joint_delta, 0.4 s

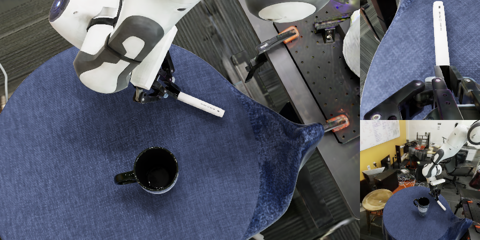R joints -20 46 -6 -111 22 118 7, 412 -126 43, -40 49 -78, 77 64 0, 16. Camera 543 178 1288, -9 -19 -98, -90 44 0

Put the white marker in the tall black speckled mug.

R589224470302453576629485
